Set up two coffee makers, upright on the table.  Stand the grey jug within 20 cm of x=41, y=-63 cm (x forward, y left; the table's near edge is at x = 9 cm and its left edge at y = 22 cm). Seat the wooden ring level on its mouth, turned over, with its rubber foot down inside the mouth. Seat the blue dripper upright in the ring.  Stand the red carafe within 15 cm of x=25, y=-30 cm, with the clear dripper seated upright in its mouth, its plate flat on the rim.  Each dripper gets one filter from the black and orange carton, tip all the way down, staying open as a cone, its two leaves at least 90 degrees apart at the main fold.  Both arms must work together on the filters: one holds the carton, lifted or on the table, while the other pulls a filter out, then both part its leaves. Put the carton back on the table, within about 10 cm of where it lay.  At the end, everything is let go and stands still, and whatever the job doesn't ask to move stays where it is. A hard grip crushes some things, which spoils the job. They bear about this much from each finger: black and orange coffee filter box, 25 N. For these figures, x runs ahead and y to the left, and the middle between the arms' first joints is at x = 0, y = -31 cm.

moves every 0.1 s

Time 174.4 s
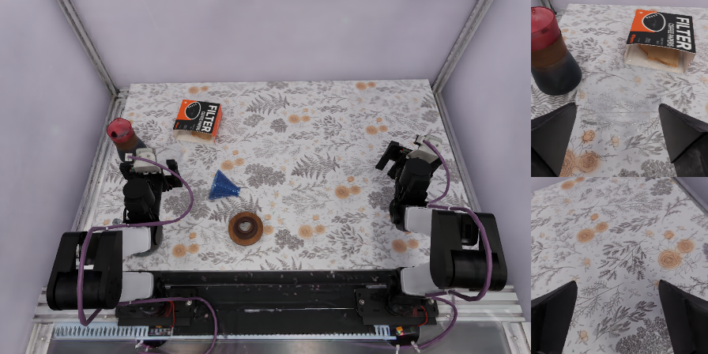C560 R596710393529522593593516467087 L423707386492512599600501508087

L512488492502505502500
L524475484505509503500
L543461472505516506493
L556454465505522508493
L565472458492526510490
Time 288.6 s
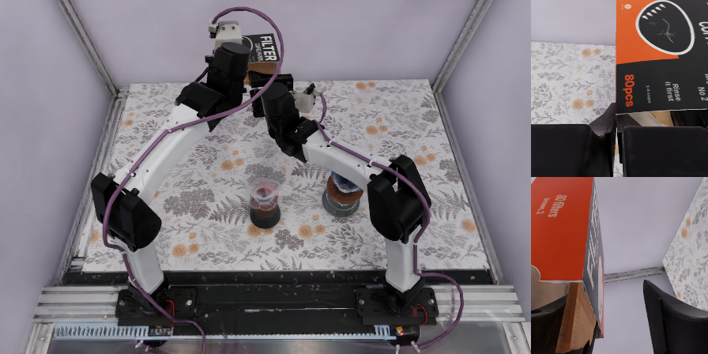C560 R492665423486519597501598481055 L476654417488535593599506510002

R507499486
R508493483
R510491479 L500498501
R508489479 L499497501
R505489482 L499496502502498500500
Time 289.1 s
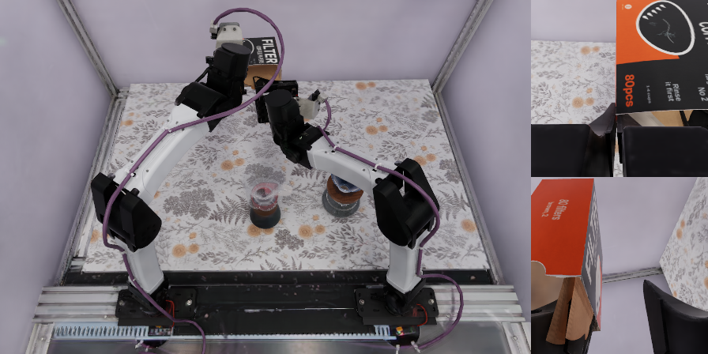C560 R495666419487519597501598481055 L476655417490537592599507508002

R502490486 L499497501
R501491489 L499497501
R501490491 L499498501
R501488491 L498498501
R501481492 L498498501
R501475492 L498498502
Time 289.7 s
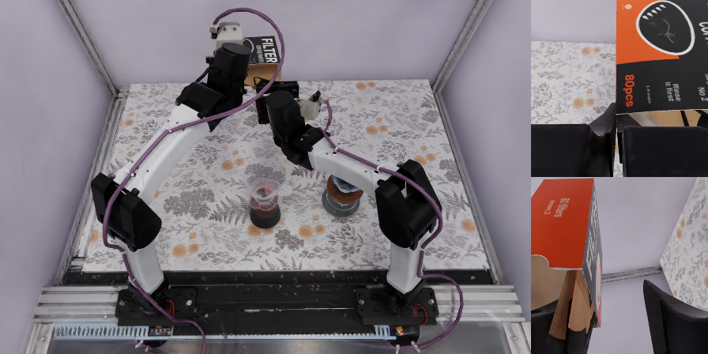C560 R495665418487519597501598481055 L476655417489536593599507509002

R500476492 L499498501
R501477492
R501480492
R501481492 L501502500
R501481492 L501502500
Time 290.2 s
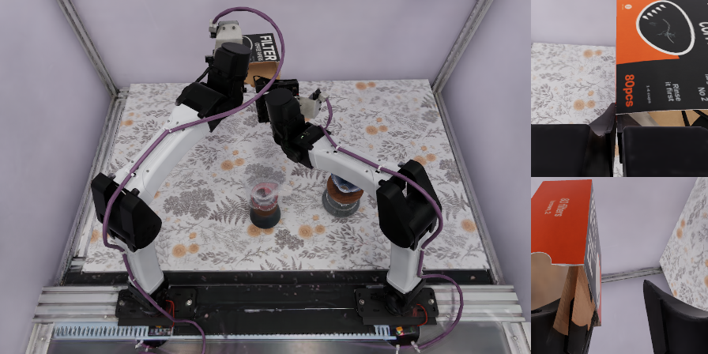C560 R495664418487520597502598480055 L476654417487534593599507511002

R501481492 L501502500
R500482492 L501502500
R499483495 L501503499
R498486497502499502500 L502504499
R498490500502499502500 L501506498
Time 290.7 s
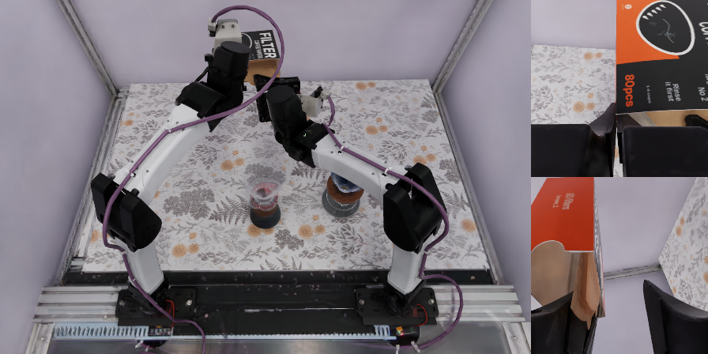C560 R496661416486521597503598479055 L476653417487533594599506512002

R499494501 L501507498
R499496501 L501507498
R499496501 L501507498
R499496501 L501507498
R499496501 L501506499
R499496501 L501505499
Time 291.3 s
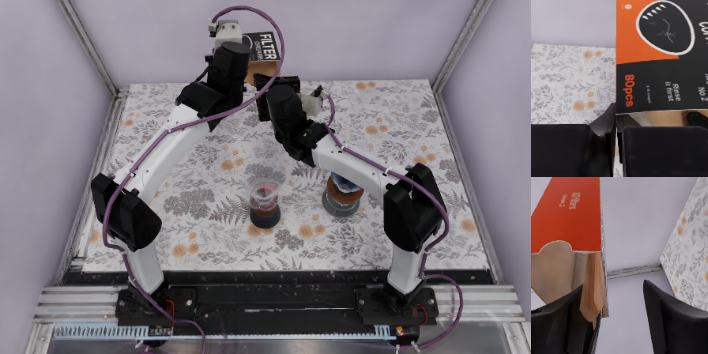C560 R495660416486521597502598479055 L476653417488534593599506511002

R499497501 L501504499
R500498501 L501503500
L500502500
hold
hold
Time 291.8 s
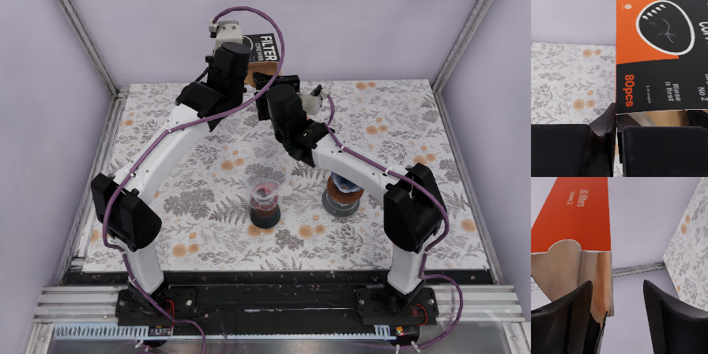C560 R495659416485520597501598480055 L476654417488535593599507510002

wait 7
R503499485
R507498470
R512496456
R513494447500501498500
R514495461502499488500
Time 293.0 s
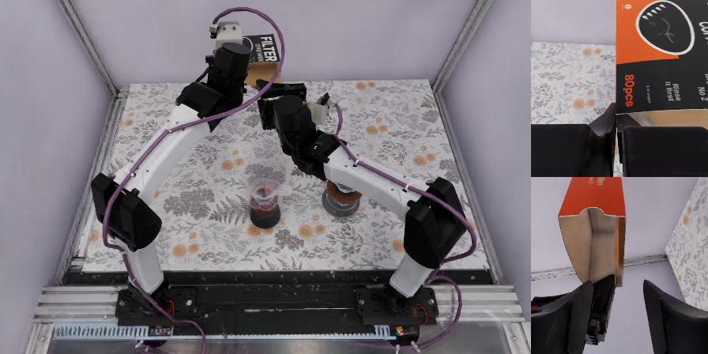C560 R498653403482517597500599483055 L476654417488535593599507510002

R515502477502497476500
R516511493502496465500
R514520499501494458500
R514520502501493455500
R513512502502491455500
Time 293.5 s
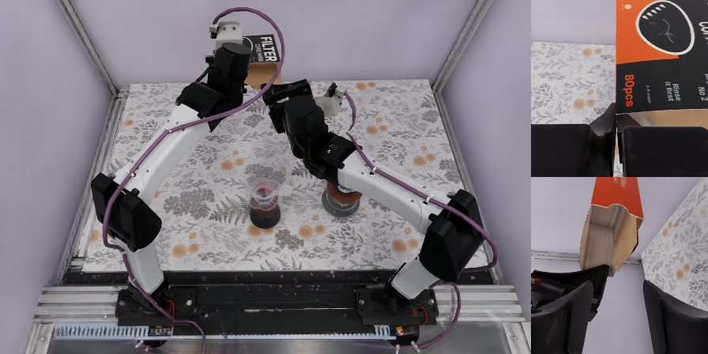C560 R502652400482517597533594490055 L476654417488535593599507510002

R512503501503490456500
R512498499504489456500
R513499499504489456500
R513502499504489456500
R510507499502492466500
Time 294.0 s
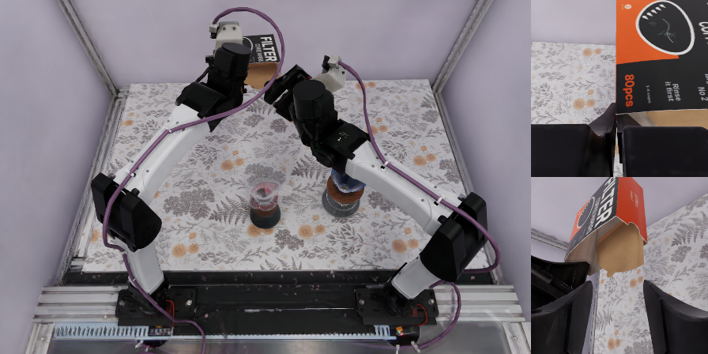C560 R506648400479518596571570503055 L476654417488535593599507510002

R506510499500495477500
R503511499498497486500
R502510499498498491500
R501507500498499494500
R501506500499499495500
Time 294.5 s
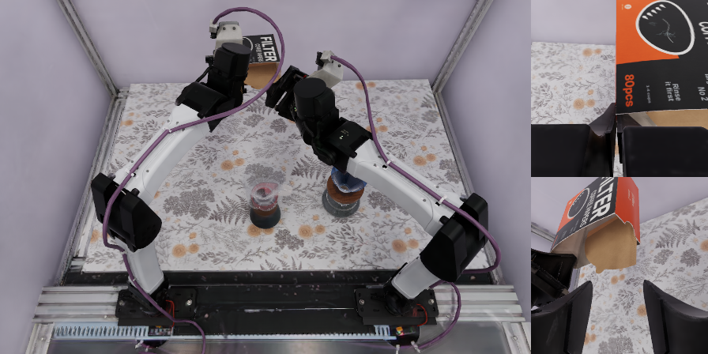C560 R507649400478520595580560506055 L476654417488535593599507510002

R501505501499500496500
R501504501
R500503501
R500502501
R500502501
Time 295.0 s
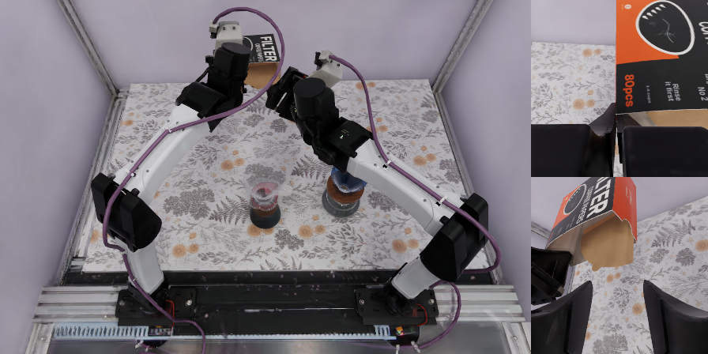C560 R508650399478521595581558506055 L476654417488535593599507510002

R500502501
R500502501
R500502501
R500502501
R500502501
R500502501
hold
R501503502499502508500
R502504503498503516500
R503506504497504522500
R503508503496504526500
R502504500497504529500
R501499498498504531500
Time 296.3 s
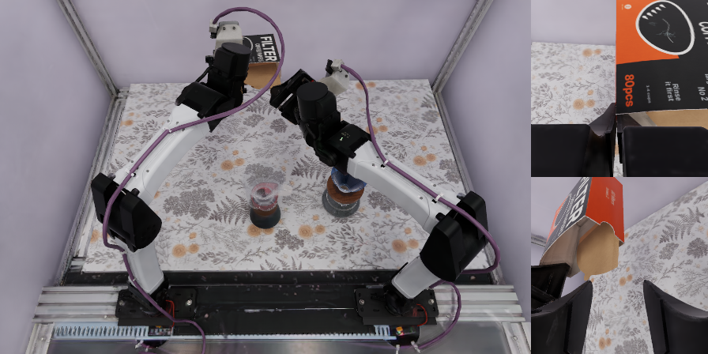C560 R509654402480522595570571498055 L476654417488535593599507510002

R501494497499504532500
R502492498500504533500
R503492498500504533500
R503494498500504533500
R503494498499503532500
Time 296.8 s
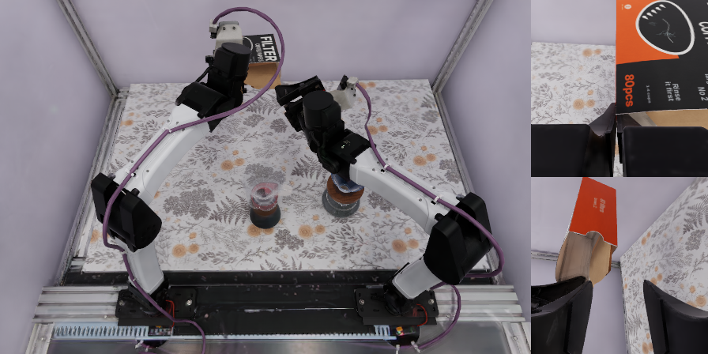C560 R511656403482519596540591489055 L476654417488535593599507510002

R502493498500503532500
R503493498500503533500
R504494498500504533500
R502495503500503527500
R500494508501502521500
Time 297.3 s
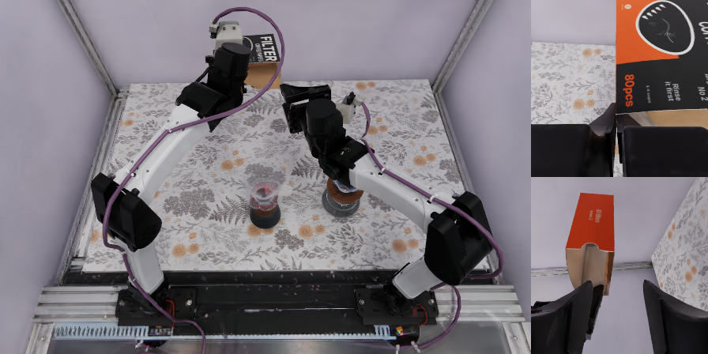C560 R512657405482516597509599485055 L476654417488535593599507510002

R499495512501501514500
R496501514501499508500
R494505514500498505500
R493501509500498504500
R493495507501498504500
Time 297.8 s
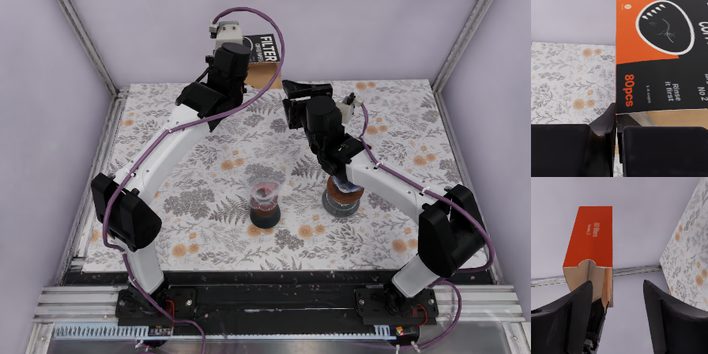C560 R513658409484516597502599484055 L476654417488535593599507510002

R493493507502498504500
R493495509502498503500
R493499510501498503500
R494500509501498502500
R494497505501498502500
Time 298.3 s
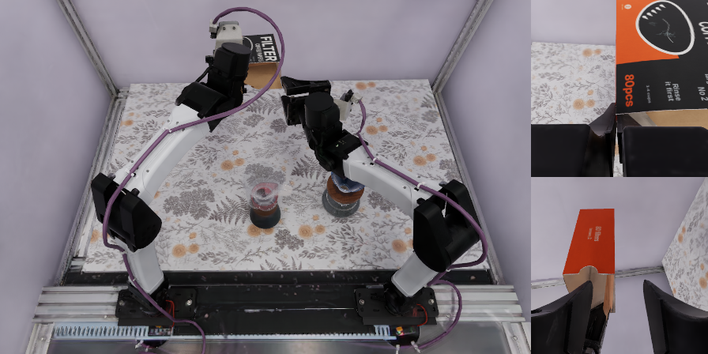C560 R512658412484515597501599485055 L476654417488535593599507510002

R495495502502498503500
R495494501502498503500
R495495501502498503500
R495496501501498502500
R496497501501498502500
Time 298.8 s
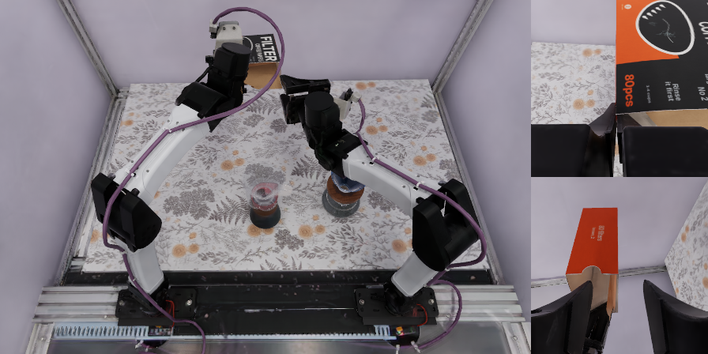C560 R511658412483514597500599486055 L476654417488535593599507510002

R497499501
R498499500
hold
hold
hold
hold
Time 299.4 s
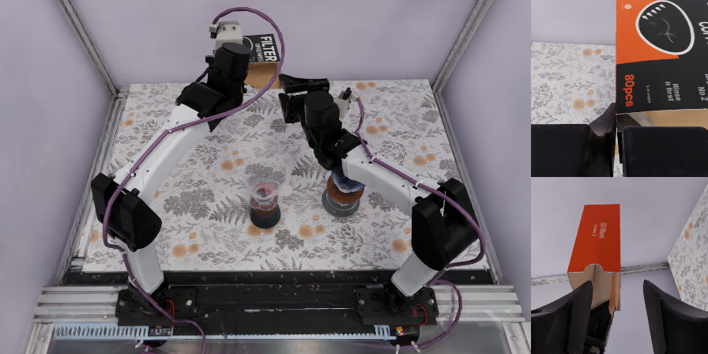C560 R511657412481513597499599486055 L476654417488535593599507510002

R501499501500500500476
R501497501500500500476
R500498501500500500460
R500498500500500500468
R500500500499500499477
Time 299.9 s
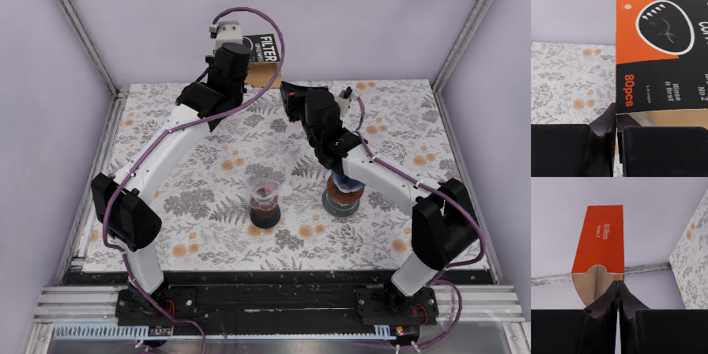C560 R511656413481513597499599487002 L476654417488535593599507510002

hold
hold
R500503499
R500505499
R500502496
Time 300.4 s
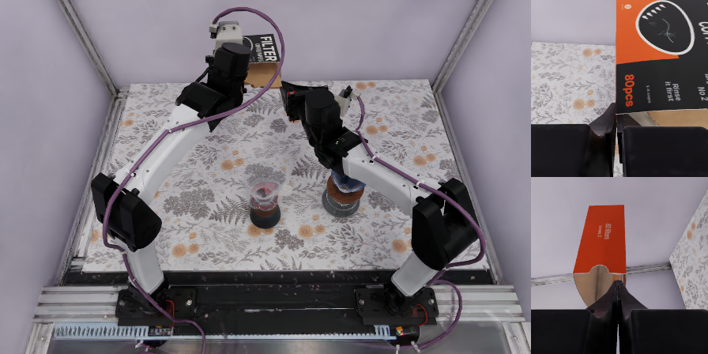C560 R511656413481513597499599487000 L476654417488535593599507510002

R501497492
R501495489
R503492488
R504491486
R504491483
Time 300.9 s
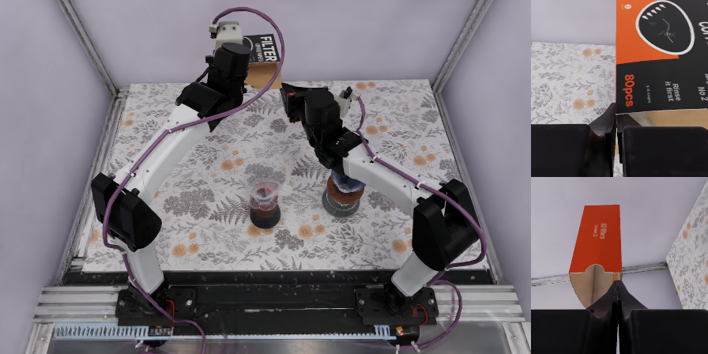C560 R511657412481515597500599485000 L476654417488535593599507510002

R504491484
R504493487
R504497490
R504500491
R504500491
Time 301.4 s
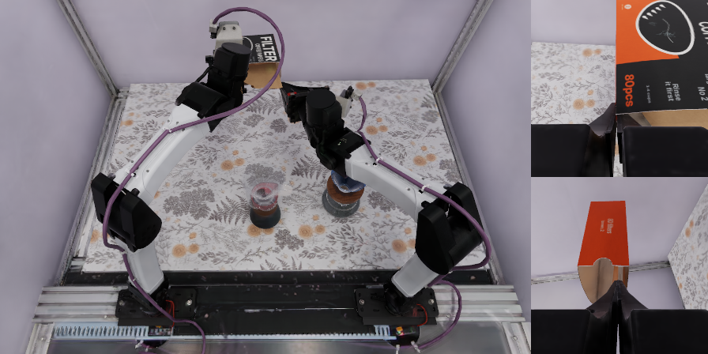C560 R511654410481514597500599486000 L476654417488535593599507510002

R504500491
R503499492
R503498495
R502498498
hold
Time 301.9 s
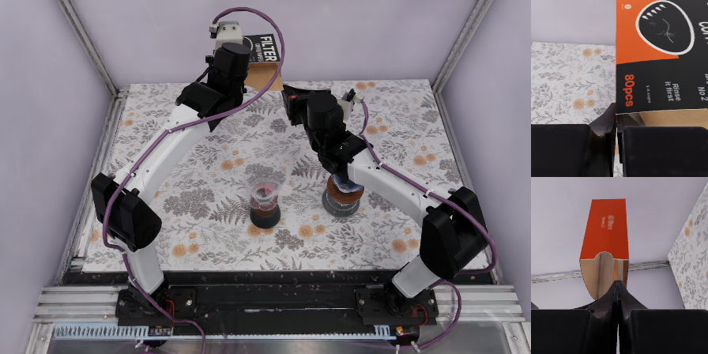C560 R512654408481514597500599486000 L476654417488535593599507510002

R501501501
R501502501
R501502501
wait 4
R502498490
R503497478
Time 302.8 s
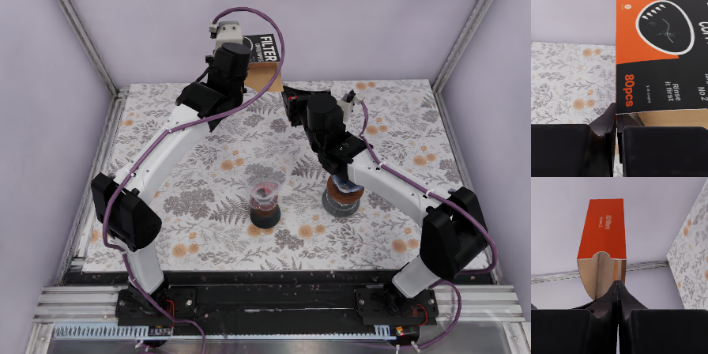C560 R512655407481514597500599485000 L476654417488535593599507510002

R504495467
R505490461
R504489461
R503494462
R505499464
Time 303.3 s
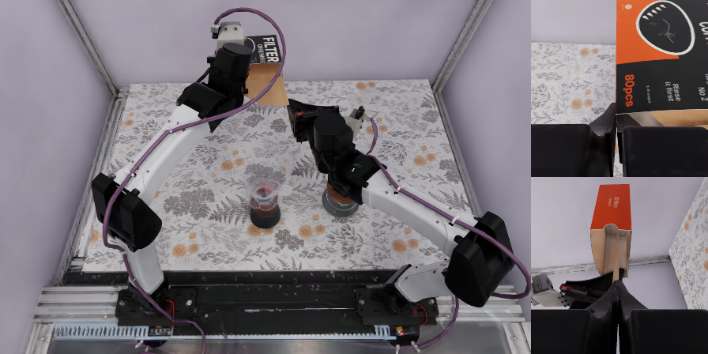C560 R515651393484512598499599488000 L478655416491536593600506508002

R505500462497497499500 L496500501
R512499476497492499500 L490498504502496500500
R516497490497488498500 L484495506503494500500
R517497501497486498500 L476493509504490501500
R512498503498487497500 L476493509504490501500
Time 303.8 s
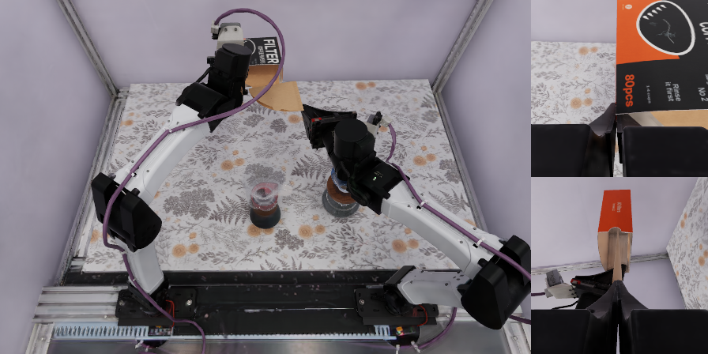C560 R522650388481513597498599486000 L477655416490536593599506508002

R503505505497487496500 L496496501502497500500
R497510505497486495500 L514499496500504499500
R496508504497487495500 L519501494499507499500
R497507505498489496500 L515502496499506499500
R497506504498490496500 L509502498499505499500
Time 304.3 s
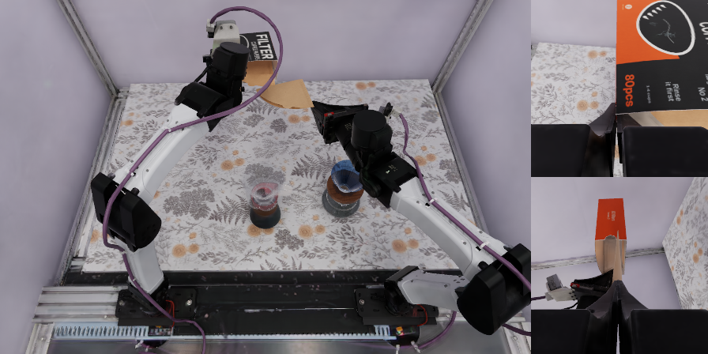C560 R528650391474515595500599484000 L474654417485534593599507513002

R496504504498490497500 L505502499499503499500
R497504505498491497500 L503501499
R497503505498491497500
R494502504499492497500
R492501503499493497500
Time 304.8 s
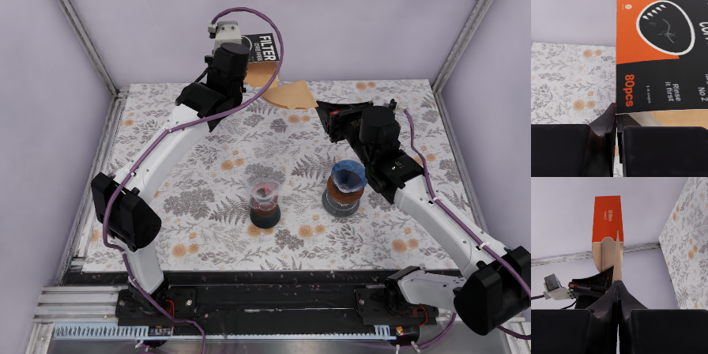C560 R530651392470517594502598483000 L475655417488534593599506511002

R491500503500494497500
R491499503500495498500
R492498503500495498500
R492498503500495498500
R494497503500496498500
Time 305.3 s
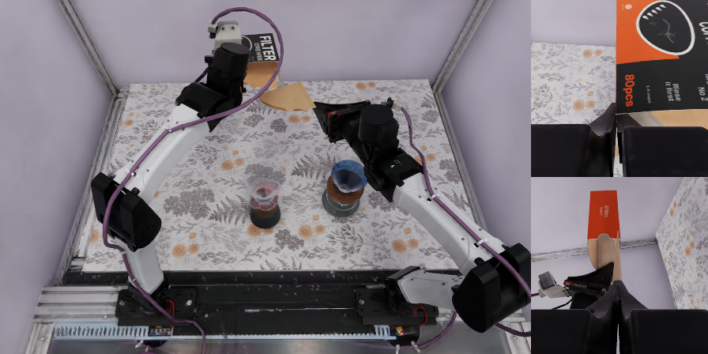C560 R528652392467519592504598482000 L475655417488535593599506511002

R496496502
R499496500
hold
hold
hold
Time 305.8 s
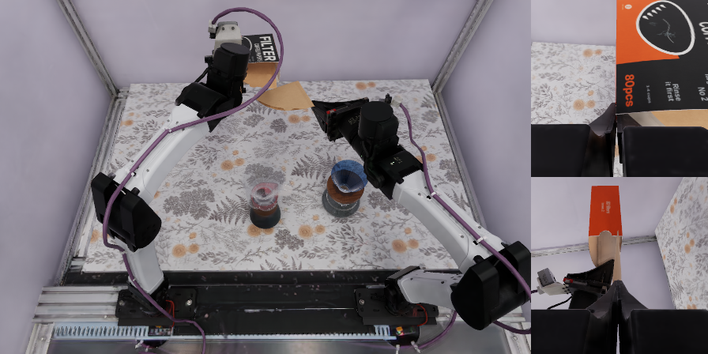C560 R528651393465519592506598482000 L475655417488535593599506511002

hold
L499498500
hold
L491510503501501500500
L482521506502503500500
L474532509502504500500
L471531513504506499500
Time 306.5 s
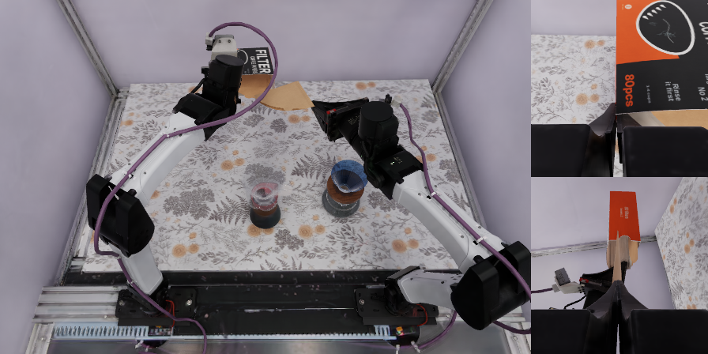C560 R528651393465519592506598482000 L470665417488538592599509509002

L473525517507507498500
L477522517508508497500
L487510515509508497500
L488510515509508497500
L486512515509508497500
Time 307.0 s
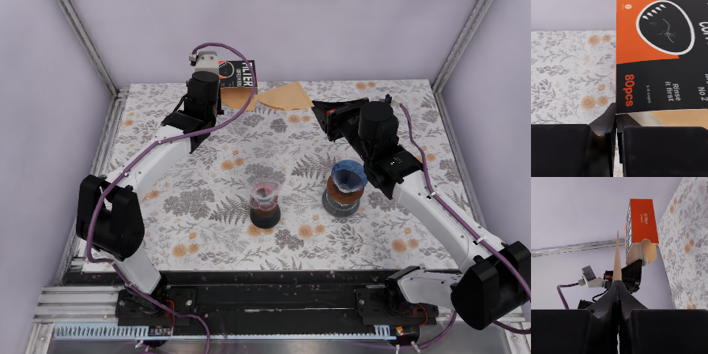C560 R528651393465519592506598482000 L461676420492537593600508506002

L480519514508508498500
L482514513507507499500
L483514513508507499500
L484515514508508499500
L479524514508509499500
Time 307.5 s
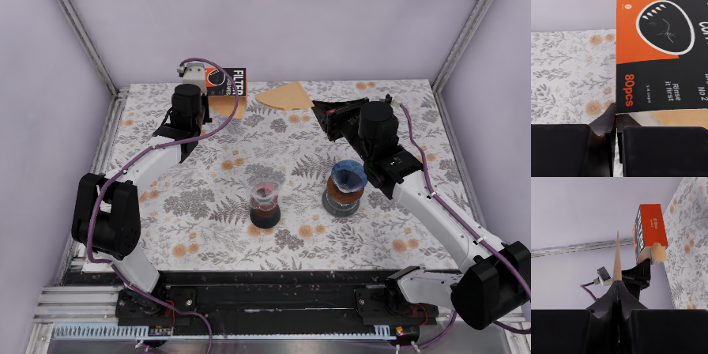C560 R528651393465519592506598482000 L452687423498534594600506500002

L483520512506507499500
L482524514506507499500
L485529515506508500500
L482538515505510500500
L485535511503508501500
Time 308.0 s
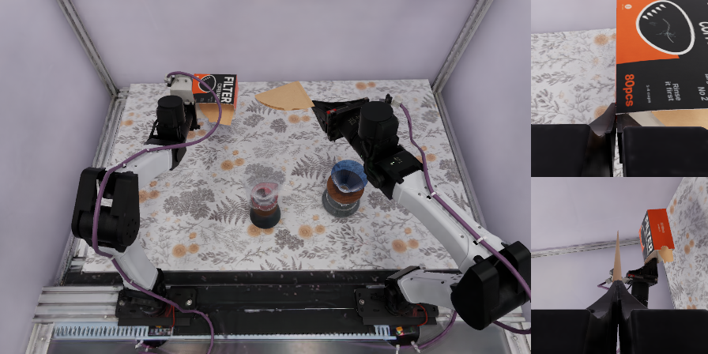C560 R528651393465519592506598482000 L442697426502530595600505496002

L482532512504508501500
L483528512506509501500
L480533513506509500500
L484532509504508501500
L482533509504508501500
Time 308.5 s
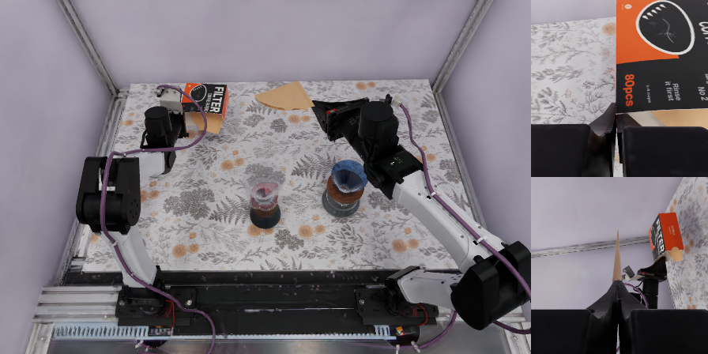C560 R528651393465519592506598482000 L433709430506529595600505492002

L483530509505509501500
L480533510506509501500
L483531507504508501500
L487530504504507501500
L495524503504507501500
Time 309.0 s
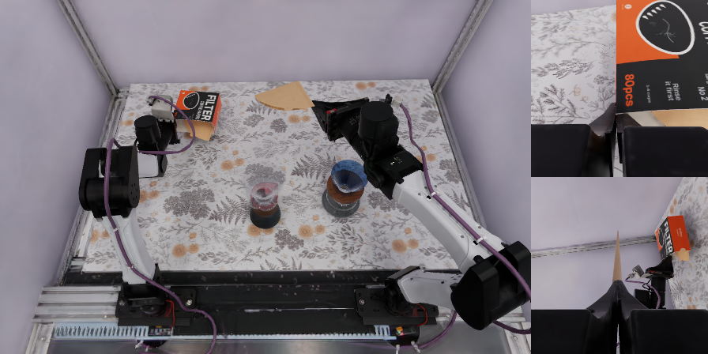C560 R528651393465519592506598482000 L425719433511527596599505488002

L497523502504506501500
L498524501503506501500
L498521500503505501500
L498515499503504501500
L497513499503503501500
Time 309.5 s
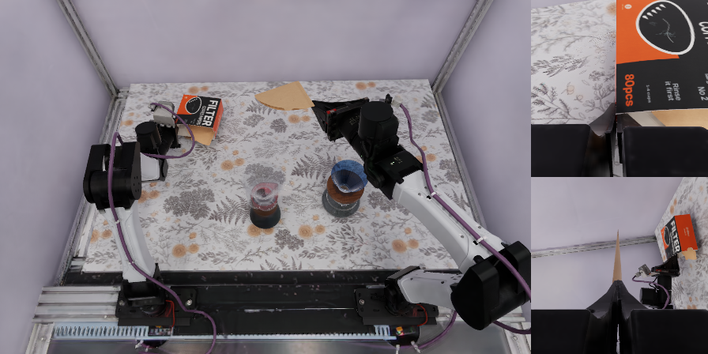C560 R528651393465519592505598482000 L425725434514525596599505484002

L498512498502503501500
L499516498501503501500
L498519497
L498520497
L498517497
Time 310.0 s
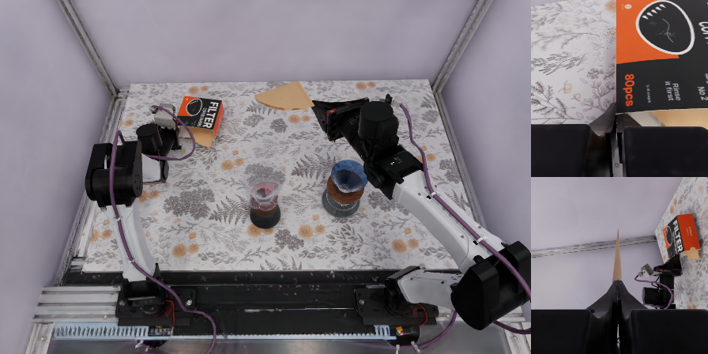C560 R528651393465519592505598482000 L425727434515525596598505483002

L498512497
L498509497
L498508497
L498509497
L498509497
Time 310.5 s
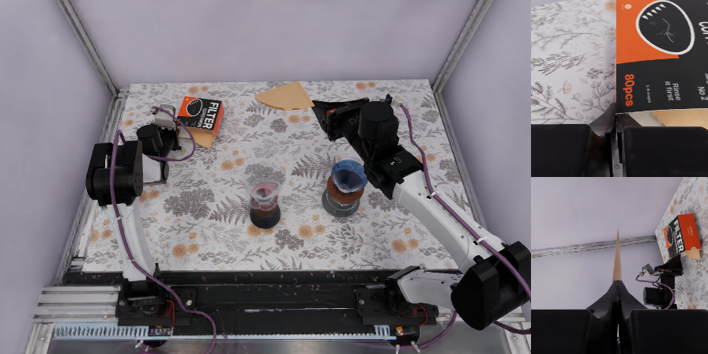C560 R528651393465519592505598482000 L425728434515524596598506483002

L499509496
L500507497
L501503498
L501502499
L500502499
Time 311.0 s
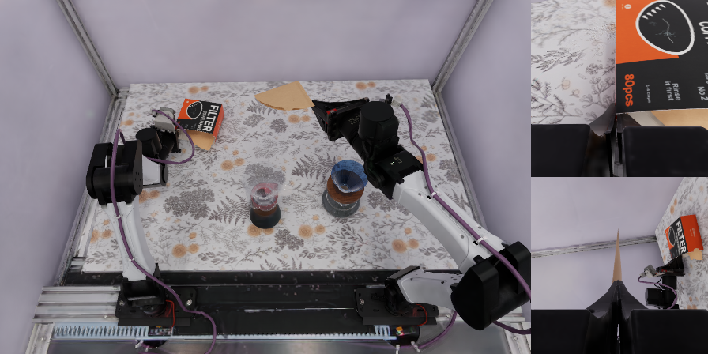C560 R528651393465519592505598482000 L425730433517524596598506481002

hold
L500502500
L500502500
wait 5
L500502500500499500525
L500502500500499500525
L499501500500499500520
L499497500
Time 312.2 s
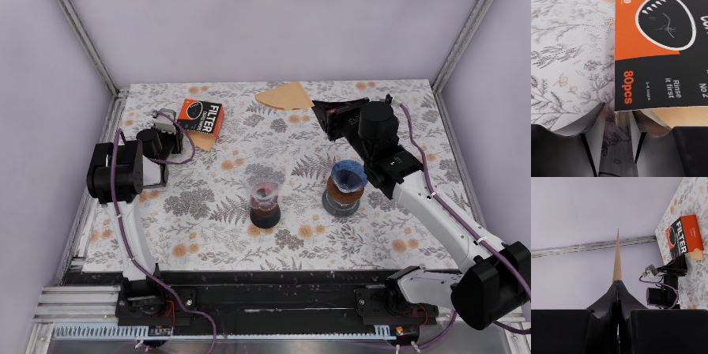C560 R528651393465519592505598482000 L425732433517525595598506481026

L499496500
L500496500
L499496500
L496492486
L493489473
L493477461
L491465459
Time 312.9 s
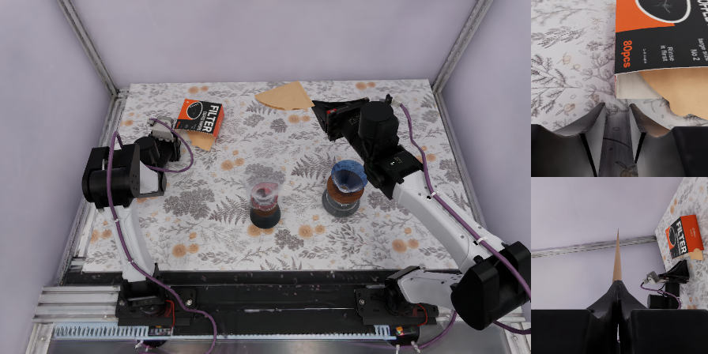C560 R528651393465519592505598482000 L423731424515527595598506483026

L496438475502502500500
L502417490503503500500
L506409498502504500500
L508414499499504500500
L508421499496504500500
